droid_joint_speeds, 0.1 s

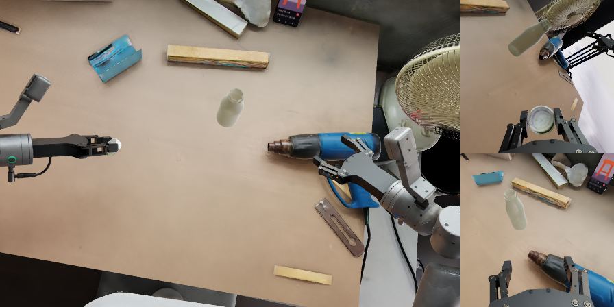R joints -12 38 20 -115 14 41 61, 410 -249 414, 57 63 -53, 72 -69 -5, 72. L joints 15 35 -14 -103 -48 62 -55, 349 187 347, 34 -88 -34, -42 -47 78, 36. Camera 154 29 1127, 28 -10 -95, 17 -97 15

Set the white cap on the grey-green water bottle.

[0.00, 0.16, -0.25, -0.18, 0.32, -0.05, -0.15, 0.00, -0.09, -0.48, -0.08, 0.02, -0.32, 0.54, 0.24, 1.00]
